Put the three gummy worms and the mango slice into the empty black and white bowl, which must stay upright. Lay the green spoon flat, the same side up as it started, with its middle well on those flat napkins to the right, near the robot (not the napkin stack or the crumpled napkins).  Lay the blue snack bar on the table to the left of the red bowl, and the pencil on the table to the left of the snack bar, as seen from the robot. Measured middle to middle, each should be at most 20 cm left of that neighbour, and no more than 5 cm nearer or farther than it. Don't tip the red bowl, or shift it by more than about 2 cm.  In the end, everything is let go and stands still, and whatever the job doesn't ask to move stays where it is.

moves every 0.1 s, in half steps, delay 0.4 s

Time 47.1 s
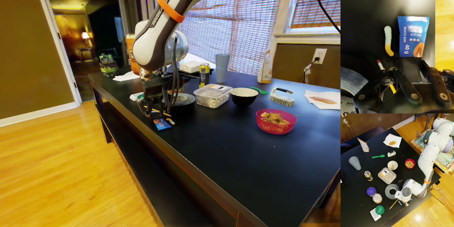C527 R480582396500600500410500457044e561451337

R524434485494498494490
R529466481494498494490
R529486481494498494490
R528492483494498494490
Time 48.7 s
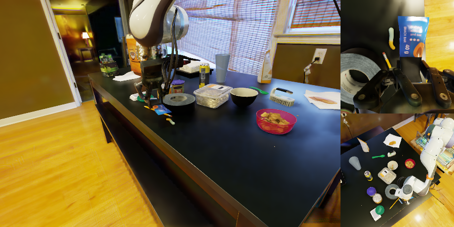C527 R481567395501600500410500456044e565441334

R495504504
R495504504
R518504490
R540504479502496501490
R564502465
R581496457502494501490
R592486450502492501490
R596482448501492503490
R598480445502492504490
R598480445502492504490
R598480442502492504490
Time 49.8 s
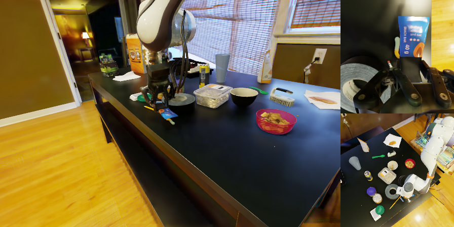C527 R488570391501600499411501454044e566437334

R596480441502492504490
R595480443502492504490
R594482444502492504490
R594482444504492505490
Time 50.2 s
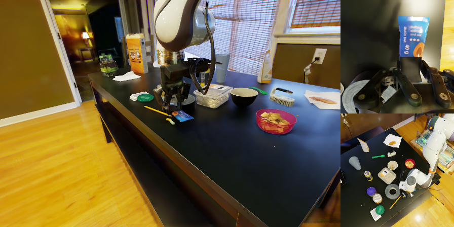C527 R501570385502600499413501451044e571429331

R591482445504492505490
R591482445504492505490
R591482445504492505490
R590482447504492505490
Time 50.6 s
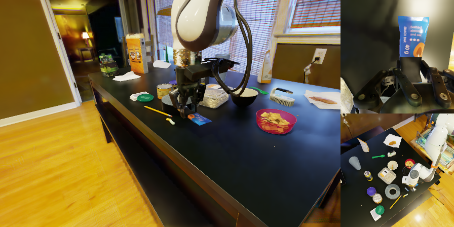C527 R513570378502600498414501448044e577421328

R587484447502492504490
R587488447502492504490
R586490449504492505490
R585494451504492505490
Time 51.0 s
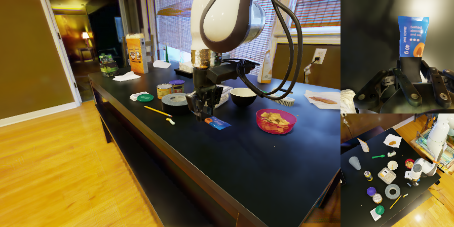C527 R526570370502600499416501446044e582416326

R583498449504490505490
R576506454504490505490
R567510460504490505490
R551508469504490505490
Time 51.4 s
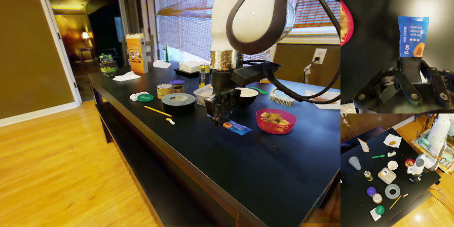C527 R539571363502600498418501443044e587412324

R536512478504492505490
R522514485504494505490
R513518492503496507490
R509518494503498507490
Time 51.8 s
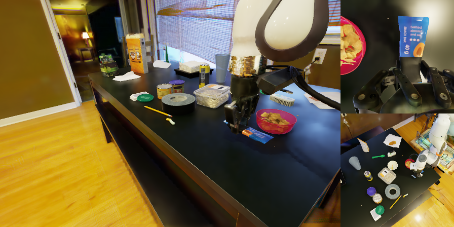C527 R550574357503600498420501440044e589410323

R504520498
R500520500
R497520501
R494520501
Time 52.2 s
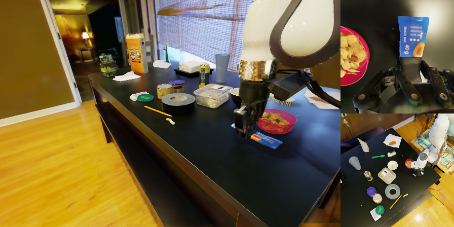C527 R555576354502600499421501438044e589411324

R493516503
R492512504
R490506505
R488502507
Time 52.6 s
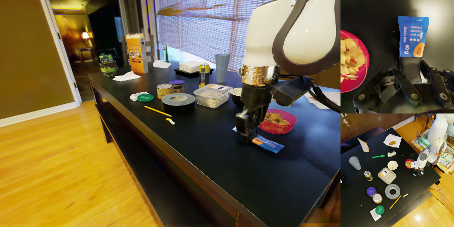C527 R556579354502600499421501438044e587413326

R488502507
R488500507
R491502506
R495502504502498501518
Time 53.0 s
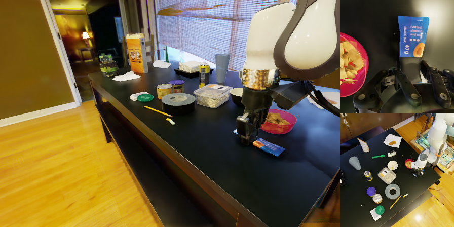C527 R556581353502600499421501438044e586414327

R496502502500500500518
R497502501500500500518
R500500500500500500512
hold
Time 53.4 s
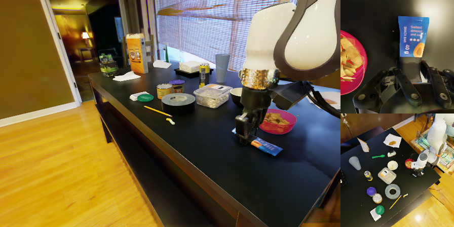C527 R555581354500600500422500438044e586414328

hold
hold
R501474498
R501448498
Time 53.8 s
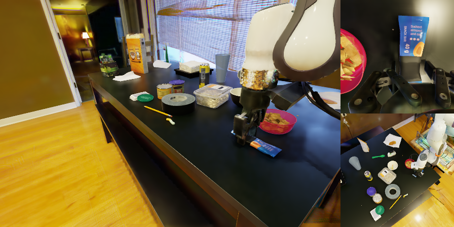C527 R555581354500600500422500438062e586414328

R494434506502498501500
R490426508502496501500
R477430521503496499493
R465436532503494499493
R472454525501496498494
R460464531
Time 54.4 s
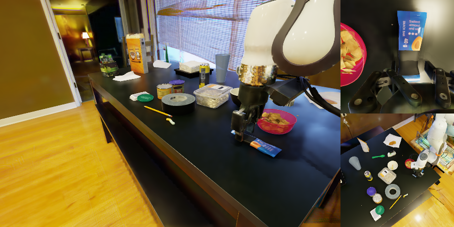C527 R552578356498600501422499437062e588413326

R453472539499496497500
R439478549
R431482555501494498500
R427490557499494497495
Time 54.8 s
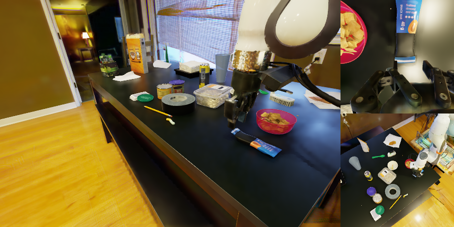C527 R547570361496600504423499436055e592409323

R425498556501494496495
R425502556499494494494
R422504557499494497500
R422506557499496497500
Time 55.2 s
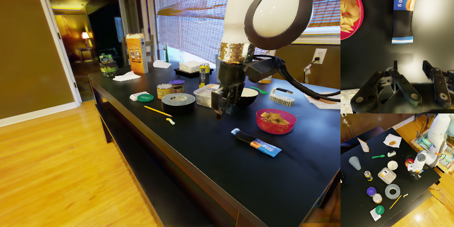C527 R538566368494600505424499435055e591409324

R422506557499494497500
R421506556499494497500
R418504556499494497500
R418504556499494497494
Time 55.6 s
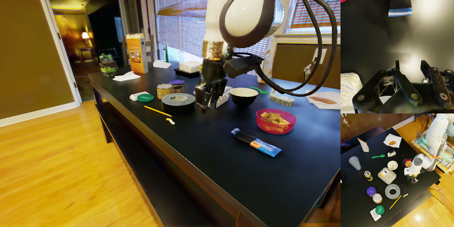C527 R527565378493599507425499433048e587413327

R416504555499494497494
R416504555499494497493
R416504555499494497500
R416504555499494497500
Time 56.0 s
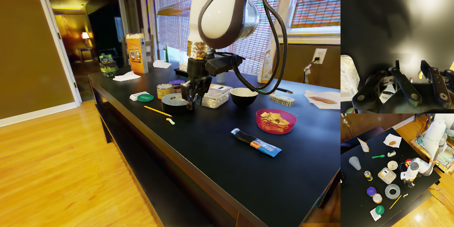C527 R516565387491599509426500432047e583418330

R415504557499492497500
R413506556498492499495
R413506556498492499495
R412506557498494499490
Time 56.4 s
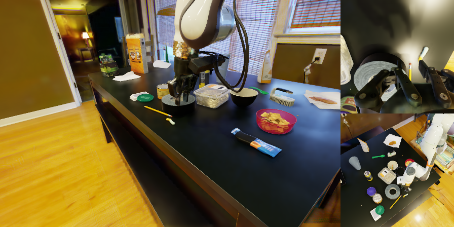C527 R505564396490599510428500431040e578424334

R412504557498494499494
R433504540498494499495
R436504535498494499500
R443504529497494498500
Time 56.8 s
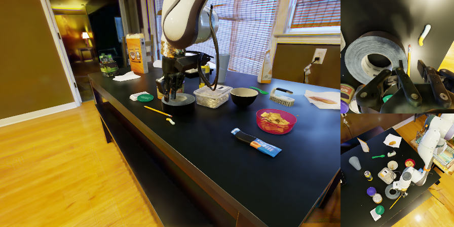C527 R494564406489599512429500429034e574432338

R444502528497494498500
R455502518
R459502516
R462502511
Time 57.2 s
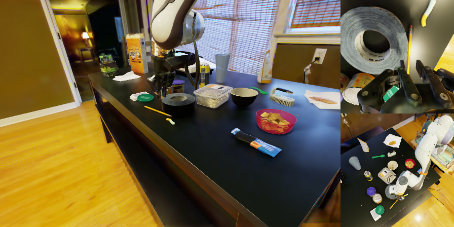C527 R485564413488598513430500428029e570439341

R464500507
R465500506
R467500502497496498500
R470500502
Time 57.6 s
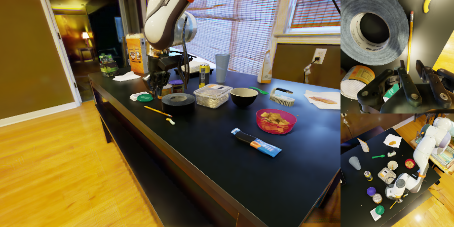C527 R480565418487598513431500428029e568445343

R471500500
R472498499497494498500
R477498495497494498500
R482498491497496498500
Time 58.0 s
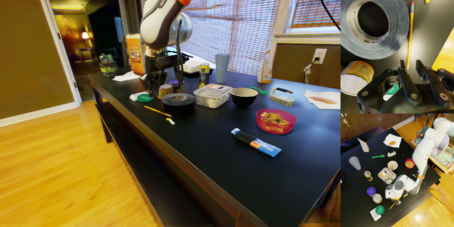C527 R477565421487598513431501428029e567449344

R486498488497496498500
R488498485497496498500
R488498485495496497500
R488498485495496497500
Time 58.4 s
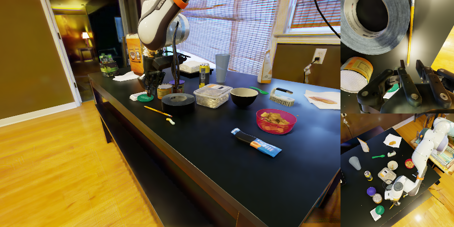C527 R474565423487598514431501427029e566452344

R490498486
R492498490
R496500495
hold
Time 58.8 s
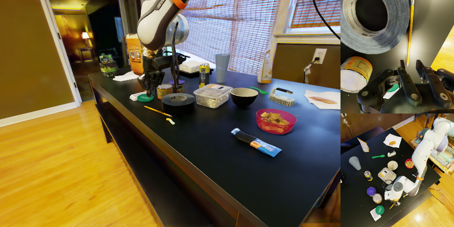C527 R474565422487598513432500427029e566453345

hold
hold
hold
hold
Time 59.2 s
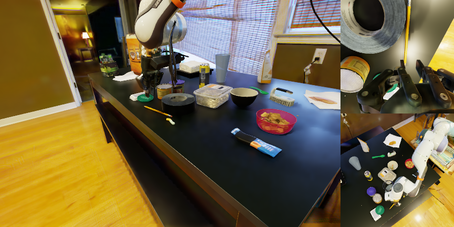C527 R473564421487599511433500426029e566453345

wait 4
R498526503
R496554507
R491578511502502501500
R487592516
R485576516
R481556518505502503500
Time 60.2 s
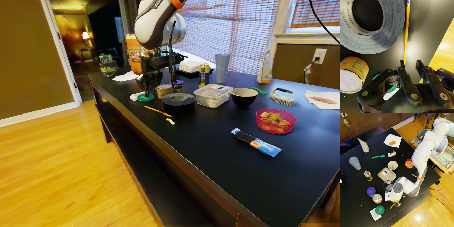C527 R473566421488599511433500426029e565455345

R481532518504502505500
R481518518506502506500
R485510516504502505500
R488508514504502505500
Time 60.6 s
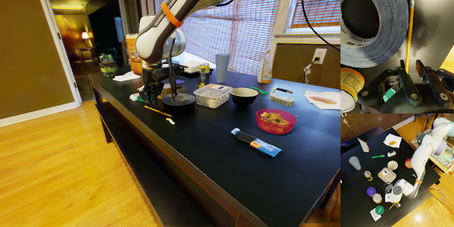C527 R473578420490599510432500426029e564463346

R491506511
R493506510
R495504508
R495502508
